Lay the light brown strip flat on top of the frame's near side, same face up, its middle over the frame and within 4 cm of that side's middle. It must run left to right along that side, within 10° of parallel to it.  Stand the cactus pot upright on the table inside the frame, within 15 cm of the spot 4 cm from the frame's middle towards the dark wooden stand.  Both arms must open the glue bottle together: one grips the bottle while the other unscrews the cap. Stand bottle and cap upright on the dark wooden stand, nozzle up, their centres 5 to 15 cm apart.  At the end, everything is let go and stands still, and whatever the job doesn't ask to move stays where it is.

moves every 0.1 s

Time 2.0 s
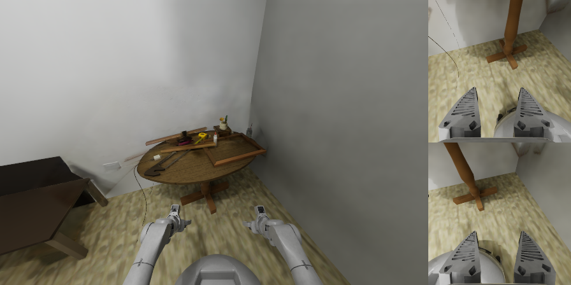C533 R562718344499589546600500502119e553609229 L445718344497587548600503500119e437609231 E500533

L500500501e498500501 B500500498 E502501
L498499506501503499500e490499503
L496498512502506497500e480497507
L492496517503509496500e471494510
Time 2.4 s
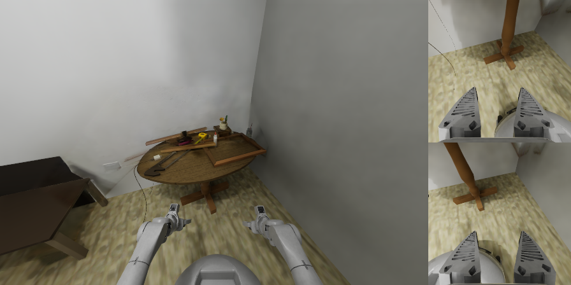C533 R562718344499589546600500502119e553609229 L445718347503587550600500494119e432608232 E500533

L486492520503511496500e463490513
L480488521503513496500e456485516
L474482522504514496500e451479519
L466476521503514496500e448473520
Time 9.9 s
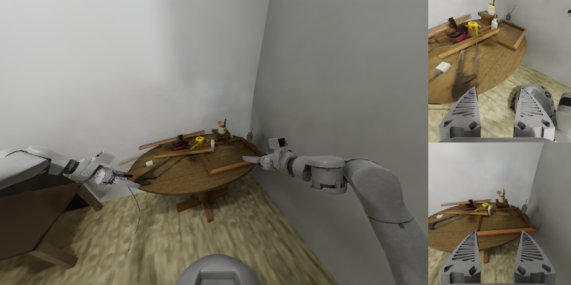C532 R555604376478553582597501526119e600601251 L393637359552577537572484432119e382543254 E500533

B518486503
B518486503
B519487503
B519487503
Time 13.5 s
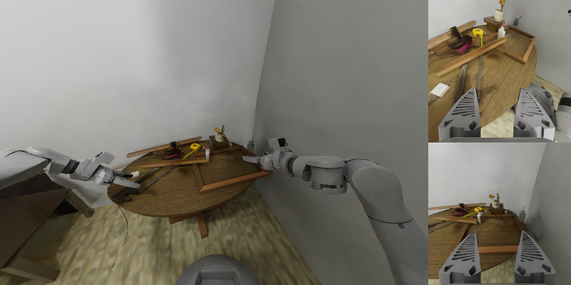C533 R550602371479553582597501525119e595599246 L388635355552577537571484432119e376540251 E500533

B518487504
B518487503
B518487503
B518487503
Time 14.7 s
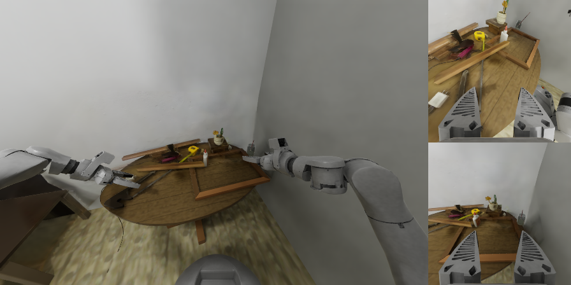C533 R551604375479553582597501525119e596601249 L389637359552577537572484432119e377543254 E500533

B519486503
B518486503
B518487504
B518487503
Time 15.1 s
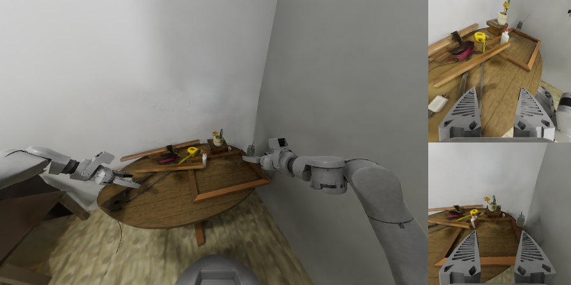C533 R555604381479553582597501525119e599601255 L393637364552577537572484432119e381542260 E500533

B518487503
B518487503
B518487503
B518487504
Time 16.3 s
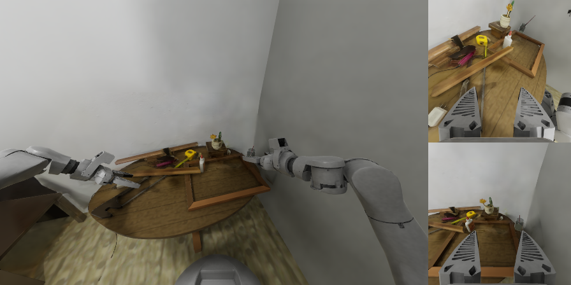C533 R553605374478553582597501526119e598602249 L391638356552577537572484433119e379544252 E500533

B518487504
B518487503
B518487503
B518487503
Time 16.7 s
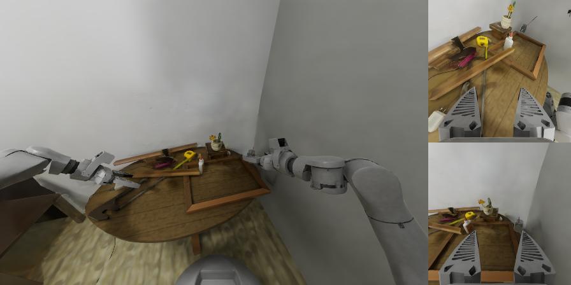C533 R552605374479553582597501524119e596602248 L390638359552577536571484431119e377544255 E500533

B518487503
B518486503
B518486503
B518486503
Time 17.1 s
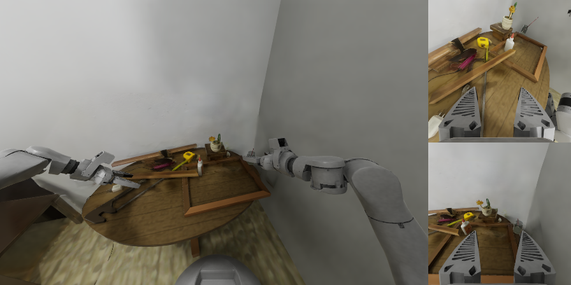C533 R552605378479553582597501524119e596603251 L390638362552577536571484431119e377544258 E500533

B518487503
B518487503
B518487503
B518487503
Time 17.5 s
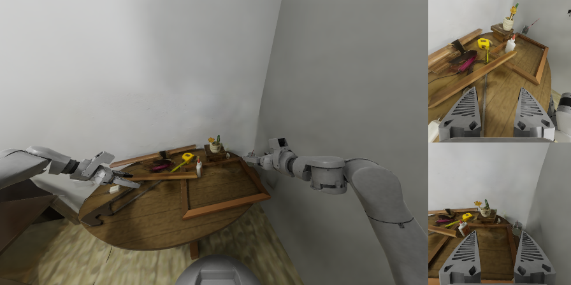C533 R552605376478553582597501526119e597602251 L390638359552577537572484432119e378544254 E500533

B518487503
B518487503
B518487503
B518486503
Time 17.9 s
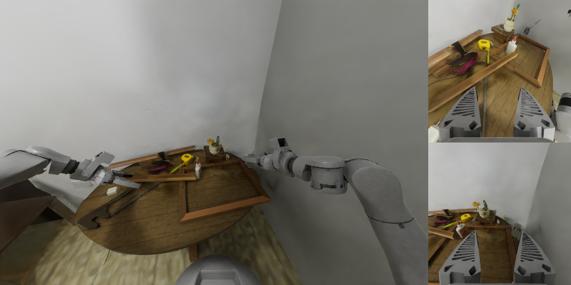C533 R550606376478553582597501526119e596603250 L389638359552577537572484432119e377544254 E500533

B518486503
B518486503
B518487504
B518487503
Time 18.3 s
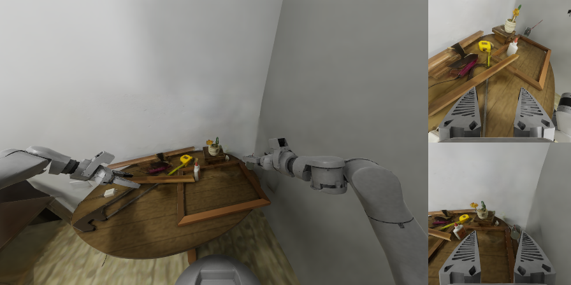C533 R552604376478553582597501525119e596601250 L390637359552577537572484432119e378542255 E500533

B518487503
B518487503
B518487503
B518487503
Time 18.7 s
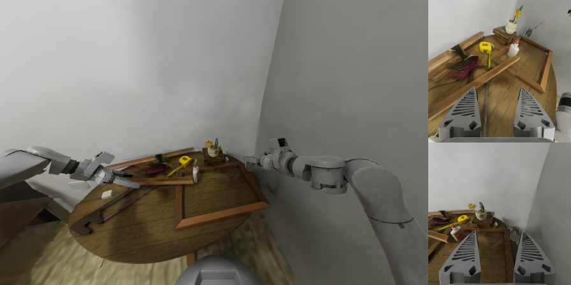C532 R553601378479553582597501525119e597598252 L391634362552577537571484432119e378540257 E500533

B514489502
B510492502
B506494501
hold
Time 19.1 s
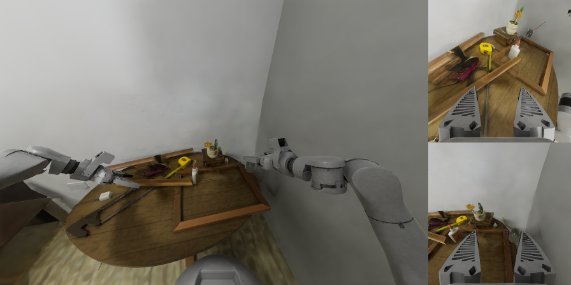C533 R552605375479553582597501524119e595603249 L390638360552577536571484431119e377544256 E500533

hold
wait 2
L501501501500501500500e500500501
L502504502501502501500e500502503
L502507504501502502500e501503504
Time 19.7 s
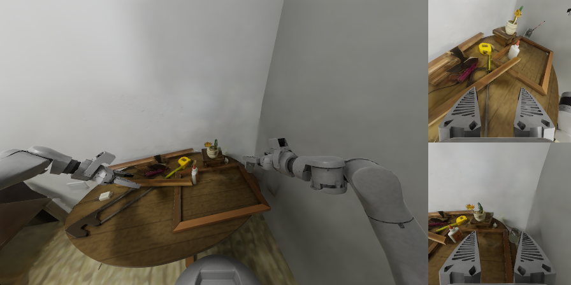C533 R552605375479553582597501524119e595603249 L390639360552577536570485430119e377544257 E500533

L504513505500503502500e502505508
L507514508501505503500e502506512
L509512513502506503500e503506514
L511515514502507504500e504506517
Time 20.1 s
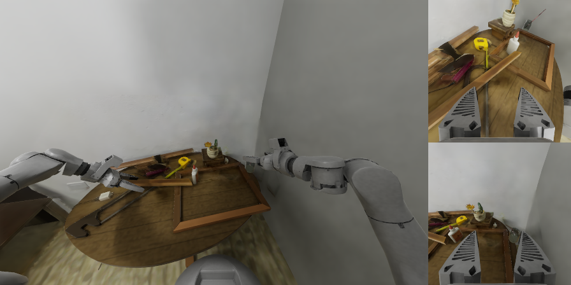C533 R552605375479553582597501524119e595603249 L393648362551580531565487425119e378547262 E500533

L513514517503508505500e505504520
L515513519504510506500e506503522
L515511521504512506500e507501525
L516509522504513507500e508499528
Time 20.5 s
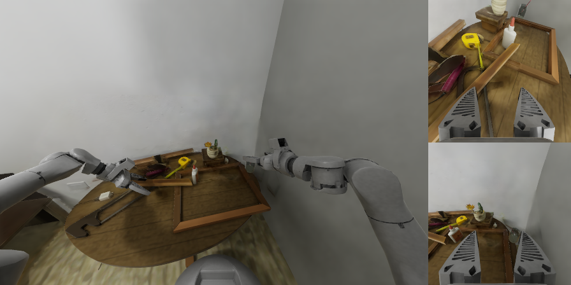C533 R552605375479553582597501524119e595603249 L398656365549583525555492417119e380549269 E500533

L516504524504513508500e509496528
L514501525505514508500e510493528
L511499524505515509500e511490528
L507494525505515510500e511487527
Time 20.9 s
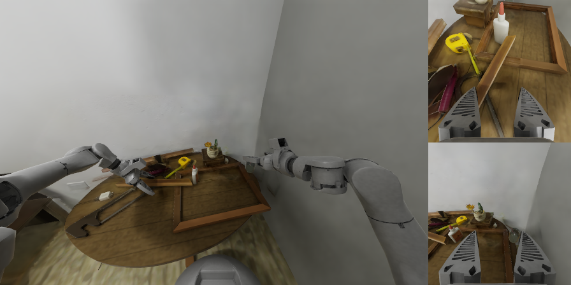C533 R552605375479553582597501524119e595603249 L403661371542589517535502406119e385546282 E500533

L503492524505515511500e511485526
L498489523505515511500e511483524
L494486522504514511500e511482522
L491484521504513511500e511481519
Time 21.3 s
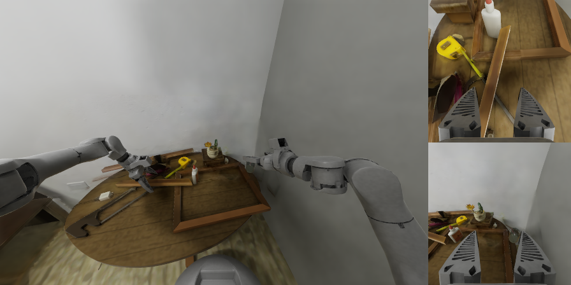C533 R552605375479553582597501524119e595603249 L402661376531594513516508402119e388541290 E500533

L489484519504512511500e509481516
L486483517503510510500e508482513
L486483515503508509500e507484511
L487486511502507507500e505486508
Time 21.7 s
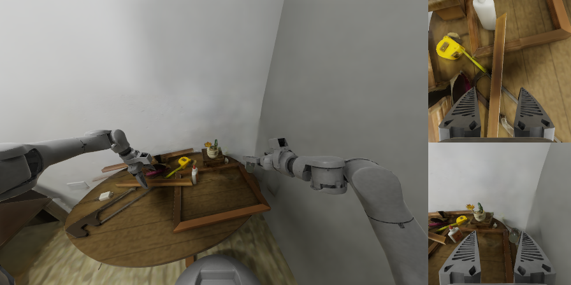C533 R552605375479553582597501524119e595603249 L395656381518598512499512401119e392534295 E500533

L491488510502506505500e504490506
L494492506501503503500e503494503
L497496503e501497501
hold
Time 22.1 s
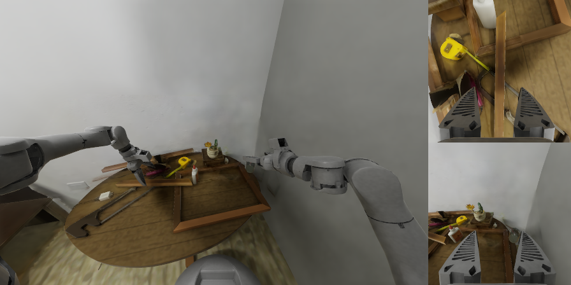C533 R552605375479553582597501524119e595603249 L393653384516598512495513401119e393532297 E500533

hold
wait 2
L501506499500501501492
L503512499500501501492
L505516499500501500484
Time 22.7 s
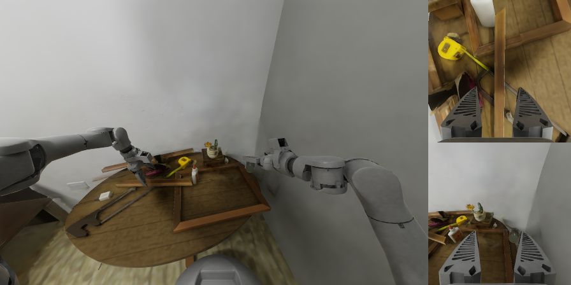C533 R552605375479553582597501524119e595603249 L394655384515598512494513401107e393533297 E500533

L504517498500500500484
L504516498500500500484
L503513499499500500492
L502513500499500500491e508504508
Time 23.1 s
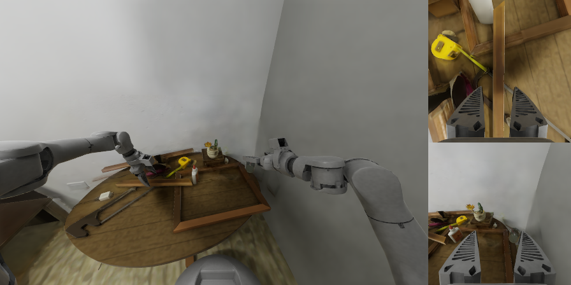C533 R552605375479553582597501524119e595603249 L395661383514598512494513401085e395535299 E500533

L504515500500500500494
L505512504
L504514502
L504516500
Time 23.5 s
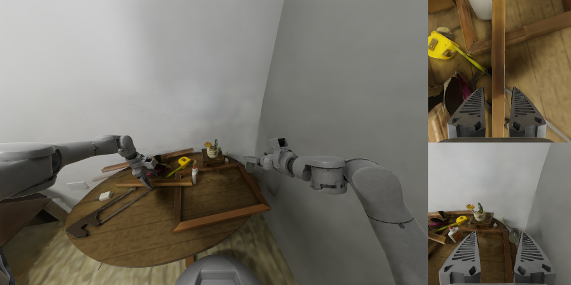C533 R552605375479553582597501524119e595603249 L395666384514598512494513401080e398538301 E500533

L504513500
L504510500
L503509501
L503505500500500499492
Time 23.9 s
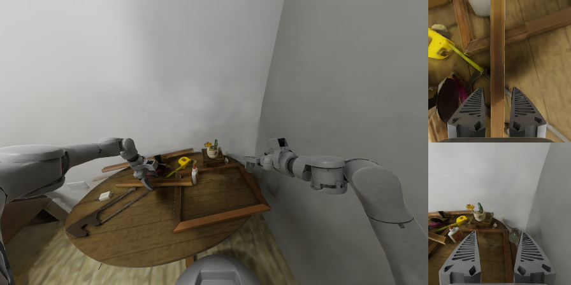C533 R552605375479553582597501524119e595603249 L396670384514598512493513401078e400540303 E500533

L503502500500500499492
L502501501500500500484
L502501500500500500484
L501500500500500500484
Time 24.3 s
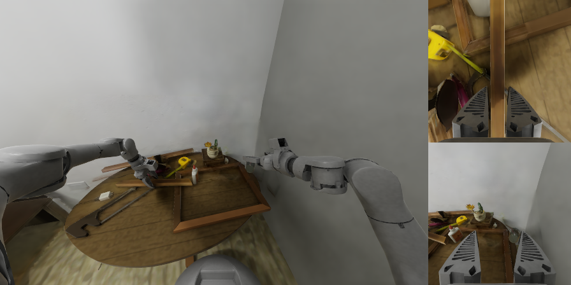C533 R552605375479553582597501524119e595603249 L396670384514598512493513401056e400540303 E500533

L501500500500500500484
L500500500500500500484
L500500500500500500484
L500500500500500500484
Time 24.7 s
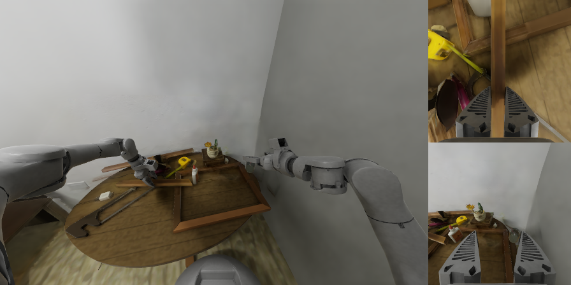C533 R552605375479553582597501524119e595603249 L396670384514598512493513401039e400540303 E500533

L500500500500500500492
L500500500500500500492
L501494499500500500492
L501489498
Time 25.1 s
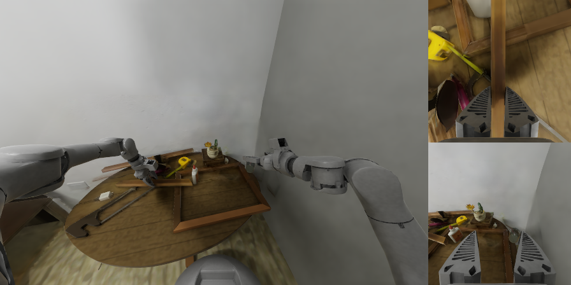C533 R552605375479553582597501524119e595603249 L397669384514598512493513401039e399539303 E500533

L499485498
L498487498
L499488496
L500488493
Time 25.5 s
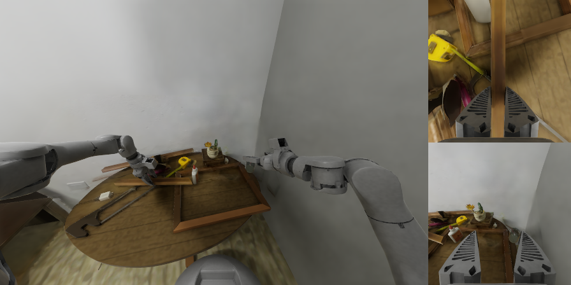C533 R552605375479553582597501524119e595603249 L397665382514598512493513401039e396536300 E500533

L500487492
L500487491
L500487491
L499490494
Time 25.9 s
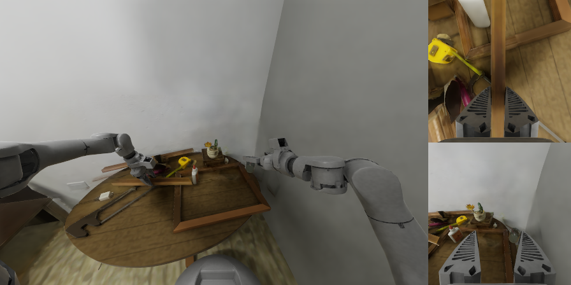C533 R552605375479553582597501524119e595603249 L398660378514598512493513401039e391532295 E500533

L499494498
L499498499
hold
Le502495502
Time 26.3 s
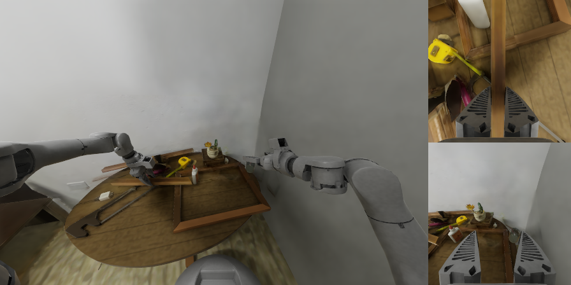C533 R552605375479553582597501524119e595603249 L398659378514598512493513401039e390532294 E500533

Le502495503
L502494507
L501499502
L500501498
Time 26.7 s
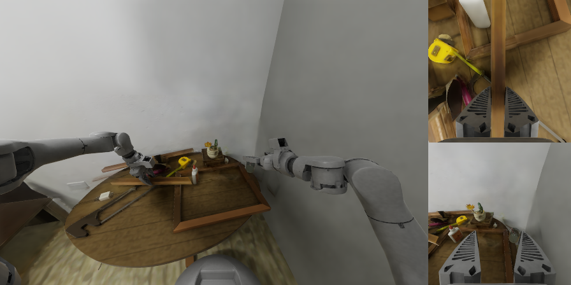C533 R552605375479553582597501524119e595603249 L398659378514598512493513401039e391531294 E500533

hold
hold
hold
hold
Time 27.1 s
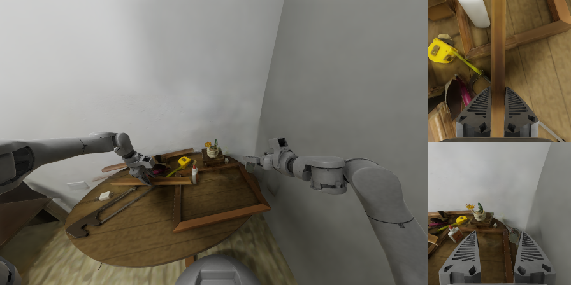C533 R552605375479553582597501524119e595603249 L397659378514598512493513401039e391530294 E500533

hold
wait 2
L506498501500499499490e501498501
L524492504500499497490e502492502
L543483504500497496490e503483503
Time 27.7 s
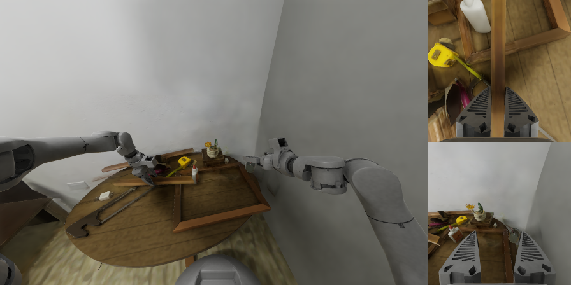C533 R552605375479553582597501524119e595603249 L405658377517598511495512401039e391528295 E500533

L556478498499496496490e504474503
L558474487497495497490e505468501
L551474474495494498490e505465499
L538478461493493501490e504465496
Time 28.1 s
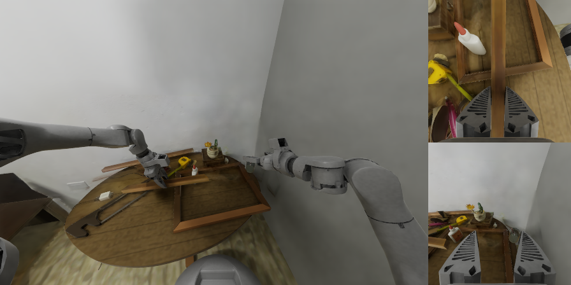C533 R552605375479553582597501524119e595603249 L426652365521598504504503400039e393517295 E500533

L525481456493494503490e503468494
L513486460494495504490e502474494
L505489476496497503490e502483495
L501493493e501492498
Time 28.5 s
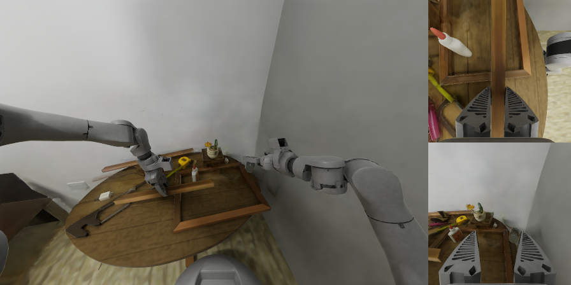C533 R552605375479553582597501524119e595603249 L432648351517598497510495401039e394509294 E500533

L499498499
L498500499
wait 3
L502500501e500500500
L509500507502499500490e504499504
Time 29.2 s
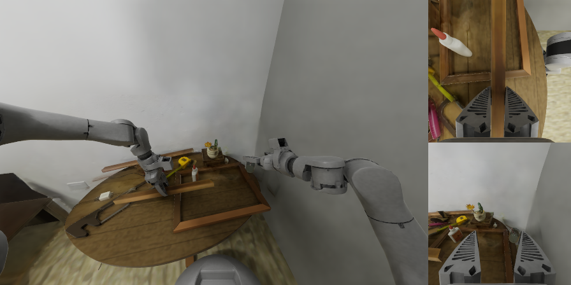C533 R552605375479553582597501524119e595603249 L432648352517599498511496401039e395508294 E500533

L519500513503498499490e509497509
L530500518504497498490e514497514
L538500523505497498490e519497518
L543501523505496499490e524498521
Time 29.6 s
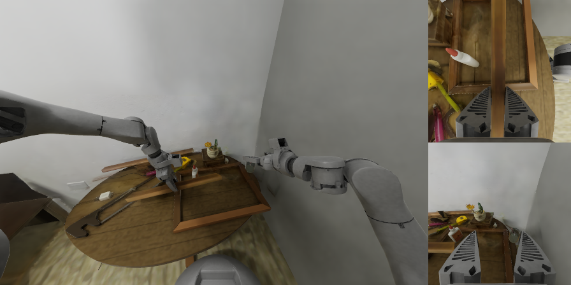C533 R552605375479553582597501524119e595603249 L446647359520598504516501401039e401507300 E500533

L549503520505496500490e528498523
L553506514505496500490e532500524
L556508508504496501490e535501523
L558509500503497502490e538503523
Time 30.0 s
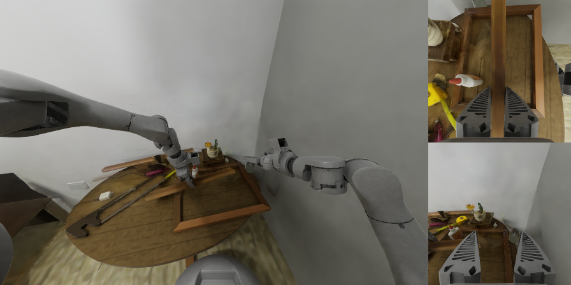C533 R552605375479553582597501524119e595603249 L468649365520597512523508403039e413507309 E500533

L557511490501498503490e540505521
L554512481500499503490e541506519
L551513473500500504490e541507516
L548512467499501505490e541509513
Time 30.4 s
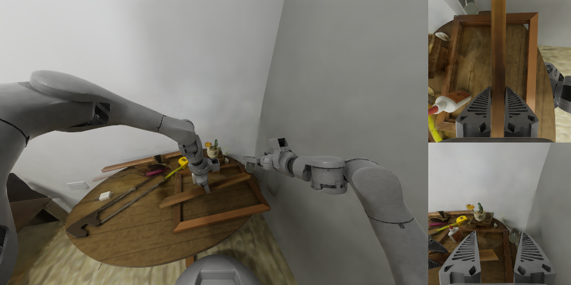C533 R552605375479553582597501524119e595603249 L490652356515598513525509404039e430509316 E500533

L543511461498502505490e540510511
L536509458498503506490e537510508
L531506459498503506490e533509505
L525505462498504505490e529508503
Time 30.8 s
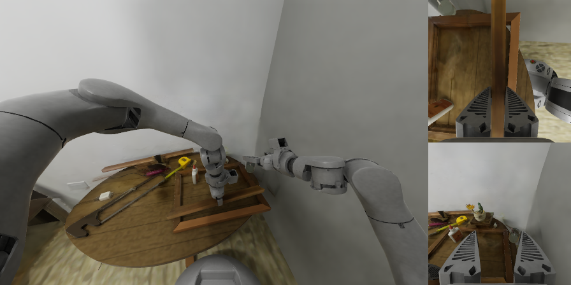C533 R552605375479553582597501524119e595603249 L503655341508599510523508403039e443512319 E500533

L519504468498504504490e523507502
L515502476499503502490e517505501
L509501486e510503500
L505500494e504502500
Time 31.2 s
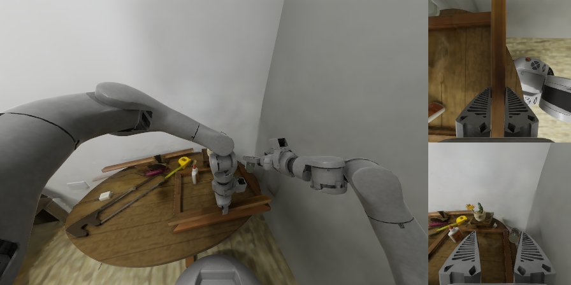C533 R552605375479553582597501524119e595603249 L508655331505600508518507402039e449514319 E500533

L504500498
L503500499
L503500499
L503500500
L503500500
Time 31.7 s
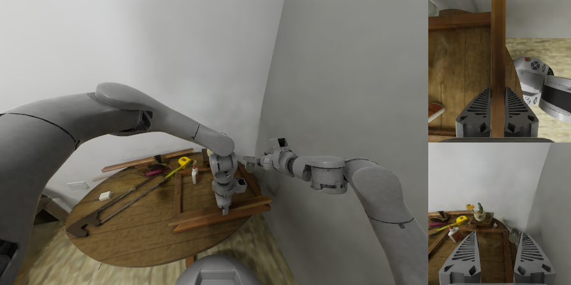C533 R552605375479553582597501524119e595603249 L508656331505600508518507402039e449514319 E500533

L503500500
hold
hold
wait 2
L501506500500500501490
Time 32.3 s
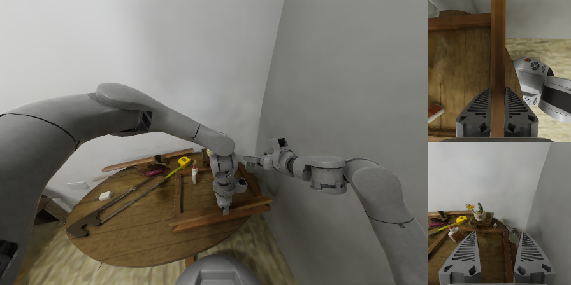C533 R552605375479553582597501524119e595603249 L509656331505600508518507402039e450514319 E500533

L502511499
L501515498
L500516499499500501490
L500516499
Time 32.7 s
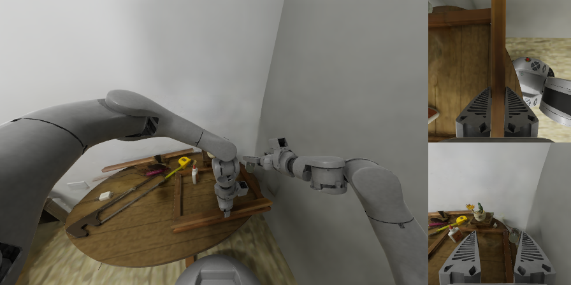C533 R552605375479553582597501524119e595603249 L510661330504600507518506402039e452518320 E500533

L500515498
L500512499
L499508500
L499505500
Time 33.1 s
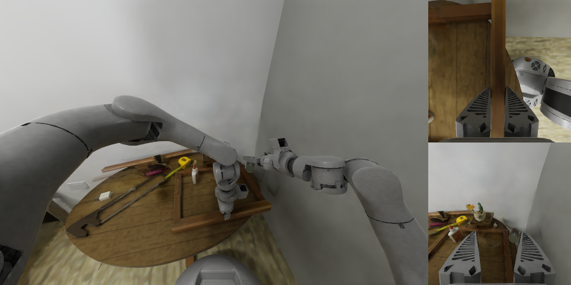C533 R552605375479553582597501524119e595603249 L511665330504600507518506402039e454521320 E500533

L498504501
L498503502
L498503501
L498502501500500501539
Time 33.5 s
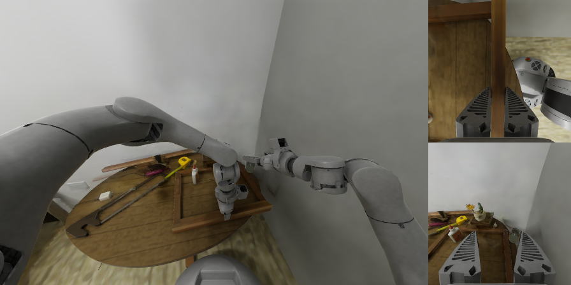C533 R552605375479553582597501524119e595603249 L511666330504600507518506402045e454521320 E500533

L498501501500500501539
L497501500500500501525
L497501499500500501505
L497501499
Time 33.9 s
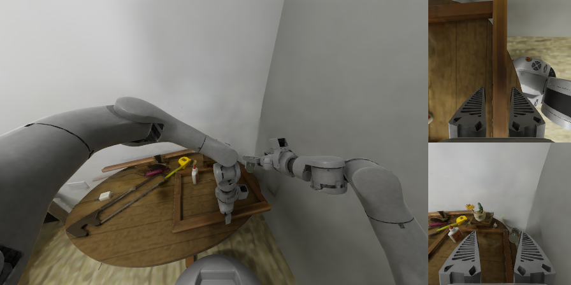C533 R552605375479553582597501524119e595603249 L511666330504600507518506402075e455521320 E500533

hold
hold
L499494500
L500488501
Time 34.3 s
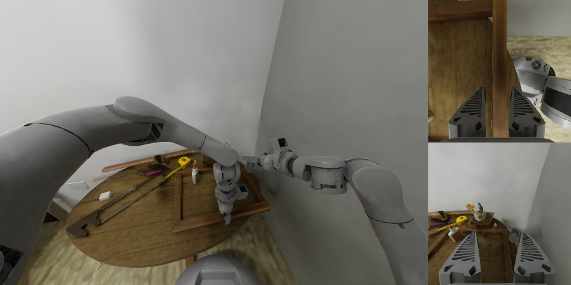C533 R552605375479553582597501524119e595603249 L510666330503600507518506402075e455521320 E500533

L501484501
L501483501
L501483501
L502488502
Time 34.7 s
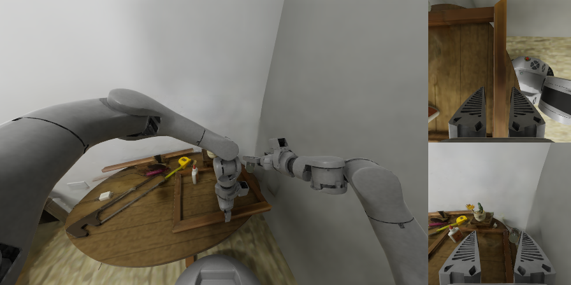C533 R552605375479553582597501524119e595603249 L510659330503600507519506402075e453517319 E500533

L501488501
L501486500
L502484501
L502483501
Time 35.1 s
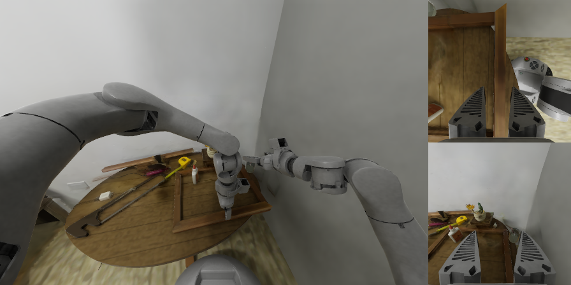C533 R552605375479553582597501524119e595603249 L510655330503600507519506402075e453514319 E500533

L501483501e500482496
L501488501e501485496
L502494502
L502498500
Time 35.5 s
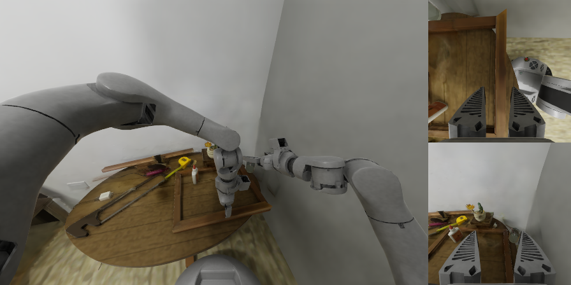C533 R552605375479553582597501524119e595603249 L510651330503600507518507402075e453509318 E500533

hold
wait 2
L505501499500500498500e497502501
L514504499500499495500e493508503
L527507500500498491500e487517505
